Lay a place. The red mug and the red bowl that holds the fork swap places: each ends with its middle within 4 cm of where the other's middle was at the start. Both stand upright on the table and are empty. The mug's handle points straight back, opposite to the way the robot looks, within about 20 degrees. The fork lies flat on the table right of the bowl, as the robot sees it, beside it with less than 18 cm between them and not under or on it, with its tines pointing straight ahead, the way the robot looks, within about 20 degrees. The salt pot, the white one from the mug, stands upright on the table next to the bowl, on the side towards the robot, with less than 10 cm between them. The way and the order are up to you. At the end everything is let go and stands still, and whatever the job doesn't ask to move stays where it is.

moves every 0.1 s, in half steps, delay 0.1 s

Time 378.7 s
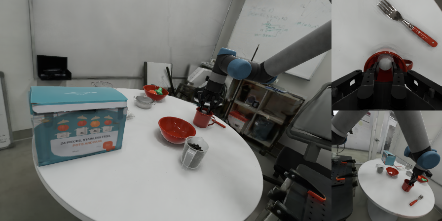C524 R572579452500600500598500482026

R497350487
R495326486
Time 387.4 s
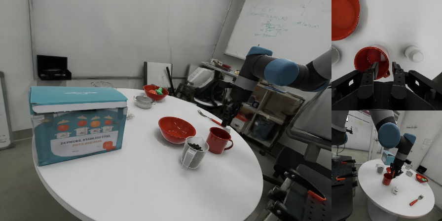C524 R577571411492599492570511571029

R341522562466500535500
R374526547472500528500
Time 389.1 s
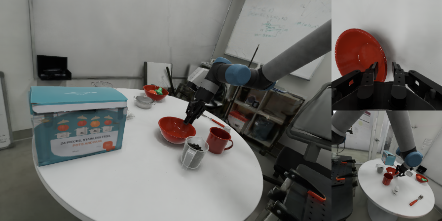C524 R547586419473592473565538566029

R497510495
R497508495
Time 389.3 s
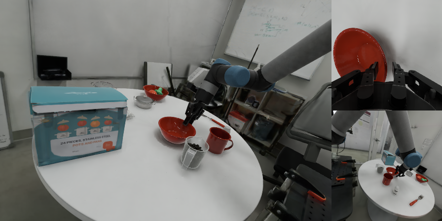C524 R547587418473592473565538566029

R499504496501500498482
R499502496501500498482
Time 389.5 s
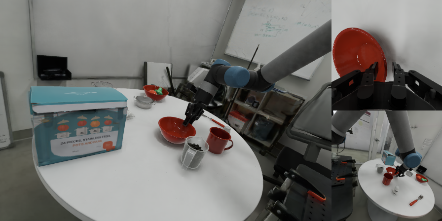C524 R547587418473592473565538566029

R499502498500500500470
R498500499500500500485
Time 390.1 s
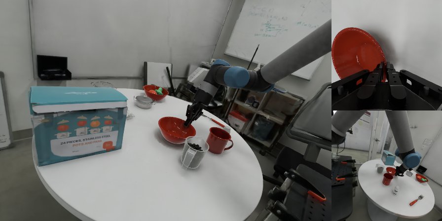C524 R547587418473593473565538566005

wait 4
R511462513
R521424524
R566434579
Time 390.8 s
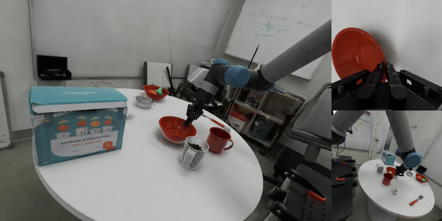C524 R548584419473592473565538566005

R606472625
R623502646
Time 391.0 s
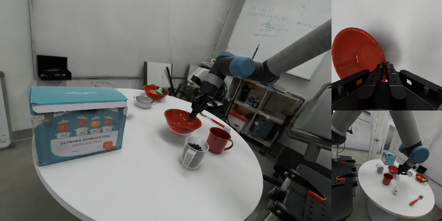C524 R557578430473592473565538566005

R609504628
R598506617
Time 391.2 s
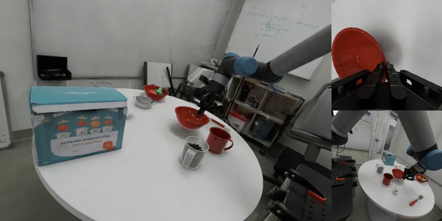C524 R565579439473593473565538566005

R600506615
R586514599
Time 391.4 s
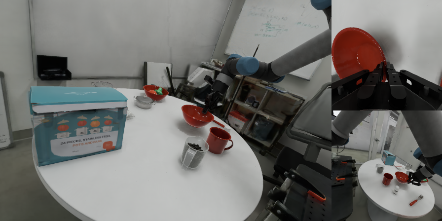C524 R574579449473593473565538566005

R573520583
R539532548
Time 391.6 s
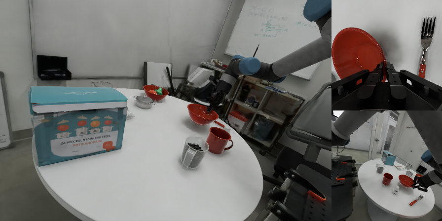C524 R583581460473593473565538566005

R519536522
R499532498
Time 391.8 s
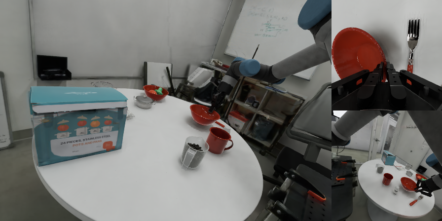C524 R585583463473593473565538566005

R496524493
R496516493
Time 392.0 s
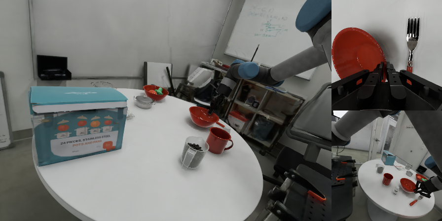C524 R585586463473593473565538566005

R496512493
R497506497
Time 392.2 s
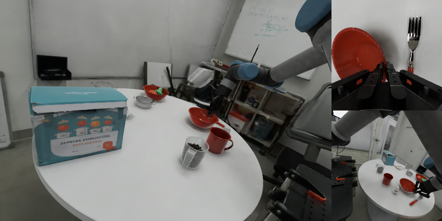C524 R585586462473593473565538566005

R499504498
hold
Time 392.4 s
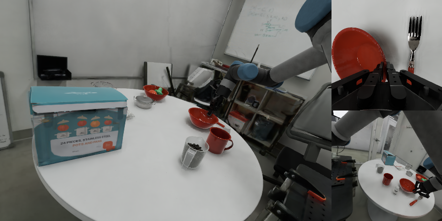C524 R584587462473593473565538566005

R499504498
hold
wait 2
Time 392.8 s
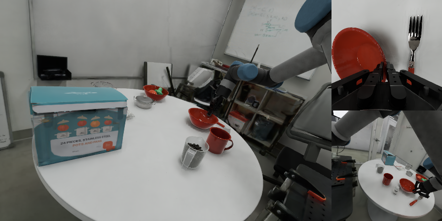C524 R584587462473593473565538566005

hold
R500498500500500500525
R500498500500500500525
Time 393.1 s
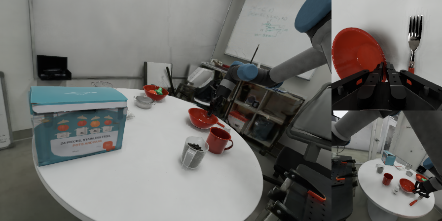C524 R584587462473593473565538566005

R512462511500500500525
R521424522500500500514
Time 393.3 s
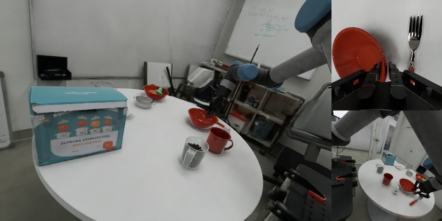C524 R584587462473592473565538566022

R527390499505496495500
R527384468512492493500
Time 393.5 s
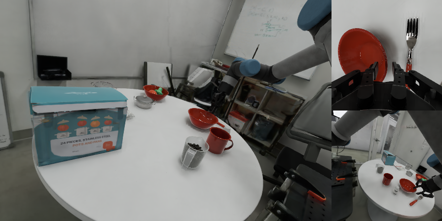C524 R586580463474592472565538566030

R511422395522486487500
R494464350527484482500
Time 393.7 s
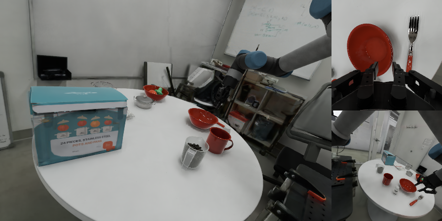C524 R589569457478595477564532570029

R481502328526484480500
R482506346524486481500
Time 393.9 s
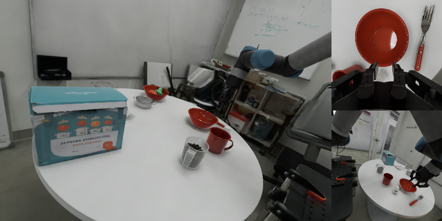C524 R587569443484597482562524575029

R483504359521486483500
R485500360521484483500
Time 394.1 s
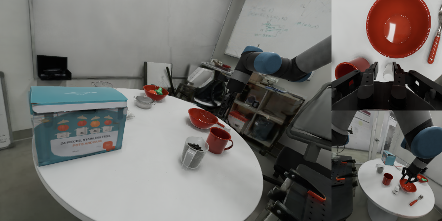C524 R586570429490599488560515579029

R488494389516488486500
R492496419513492491500
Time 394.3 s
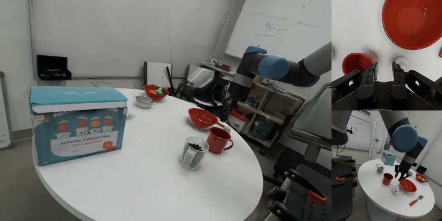C524 R584571414497600495555506583029

R496494462507496496500
R499496481505498497500
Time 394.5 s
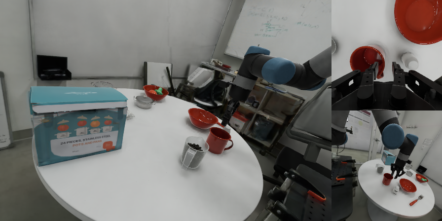C524 R584571409498600498554503584029

R500494500
R501494502
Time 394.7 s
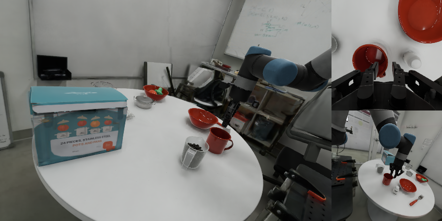C524 R583571409499600498554502584029

R501494504
R501494502
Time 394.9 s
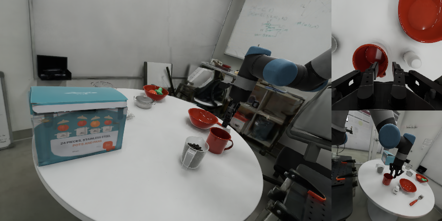C524 R584571409499600498554502584029

R501494502
R499496502
hold
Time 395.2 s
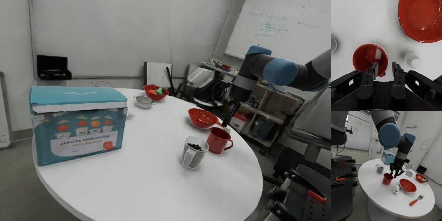C524 R584570409499600498554502584029

hold
R500530500
R499562496
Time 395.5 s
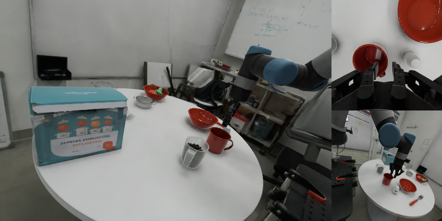C524 R583571409499600499554501584029

R499566496
R499546496
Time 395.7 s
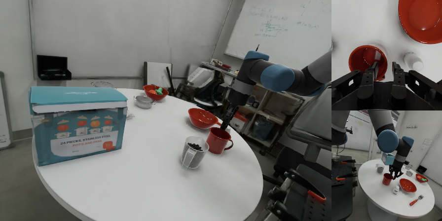C524 R583578409499600499554501584029

R499522498
R499516496
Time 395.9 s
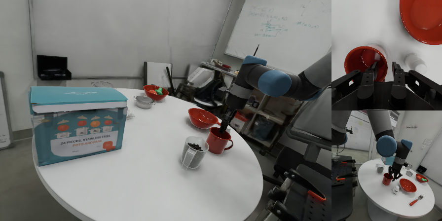C524 R583580409499600499554501584029

R499510496
R499510496
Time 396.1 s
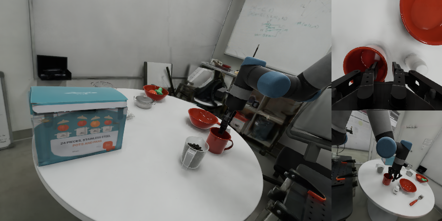C524 R583580409499600499554501584029

R499508496498500499482
R499506496498500499482
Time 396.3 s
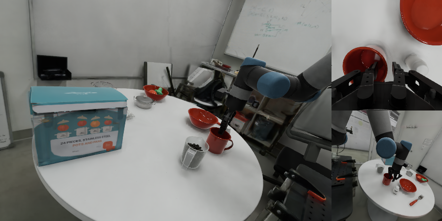C524 R583580409499600499554501584029

R499504496498500499470
R501504496498500499485
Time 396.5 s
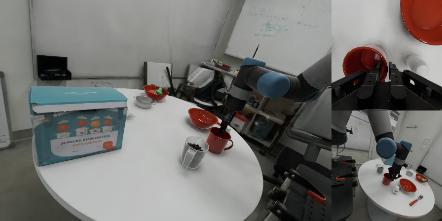C524 R583581409499600499554501584012

R501502498500500500488
R501500498
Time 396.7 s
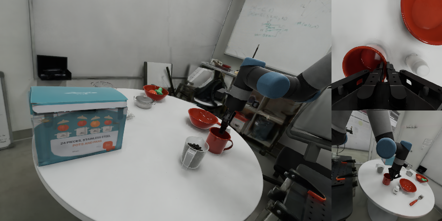C524 R583581409499600499554501584004

hold
hold
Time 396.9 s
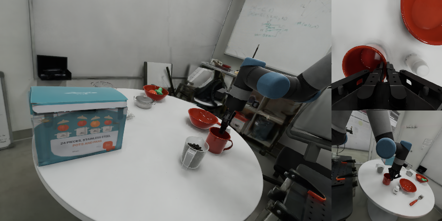C524 R583581409499600499554501584004

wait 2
R488464499498506499496
R476426498498510499496
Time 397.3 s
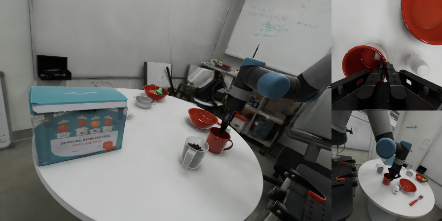C524 R583580408499600498555502584004

R407432500500544500496
R348468504502574501496
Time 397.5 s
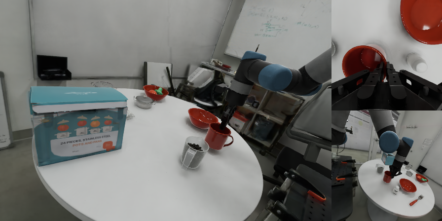C524 R580574408500600498559502581004

R319502504502588501496
R336506502502578501496
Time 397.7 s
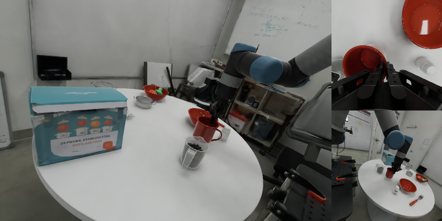C524 R565572408499600498577502563004

R375516502500558500496
R402522503500546500496
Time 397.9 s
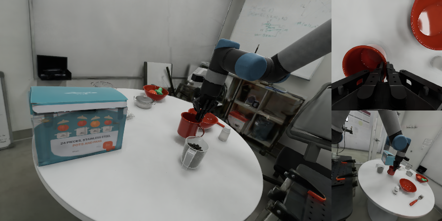C524 R548573408499600499592501539004

R452532502500524500496
R479538501500510500496
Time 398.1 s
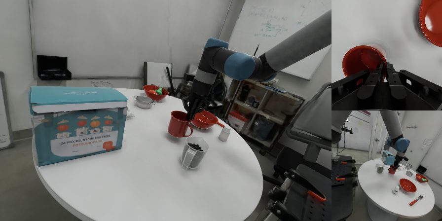C524 R543575408499600499595501531004

R504530501500498500496
R506522502500496500496
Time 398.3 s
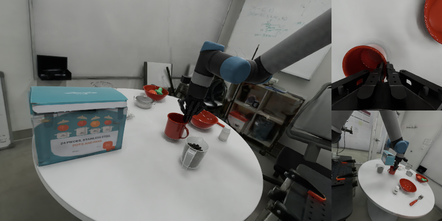C524 R542578408499600499596501529004

R506510502
R504508501
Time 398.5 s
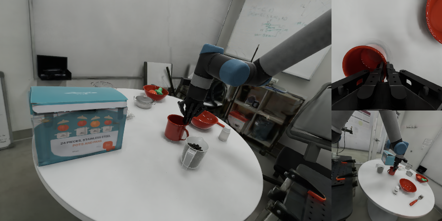C524 R543579408499600499595501531004

R504504501
R501504502
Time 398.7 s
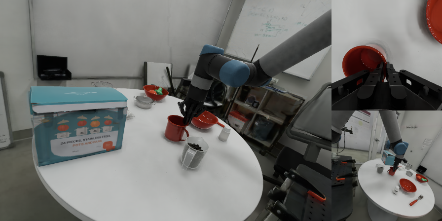C524 R543580408499600499595501531004

hold
hold
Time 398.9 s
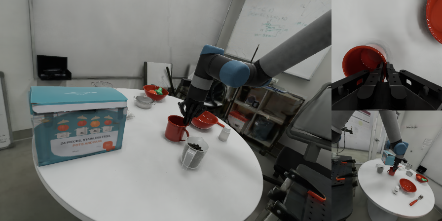C524 R543580408499600499595501531004

hold
hold
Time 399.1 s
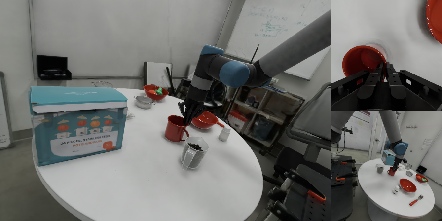C524 R543580409499600499595501531004

R502498501500498500526
R502496501500498500526
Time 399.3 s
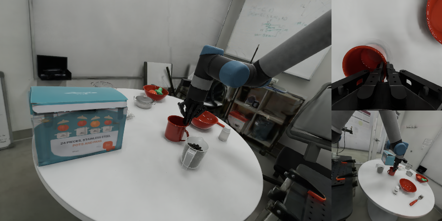C524 R543580409499600499595501531004

R500460500500500500526
R500424500499500502515
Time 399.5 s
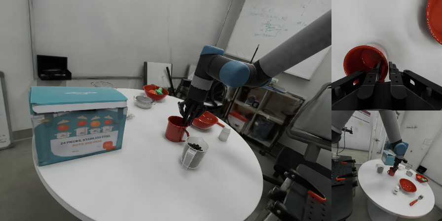C524 R543579408499600499595501532027

R499370502
R499346502
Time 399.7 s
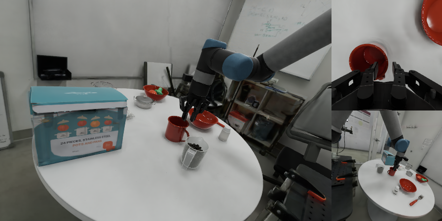C524 R544570408498600498595502532030

R497368503
R498412501
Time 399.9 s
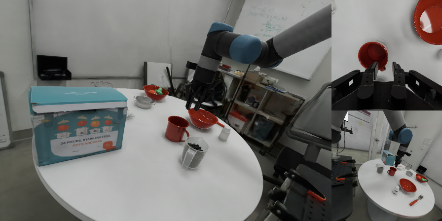C524 R543559408498600498595502532030

R498460501502500501540
R498474501502500501540
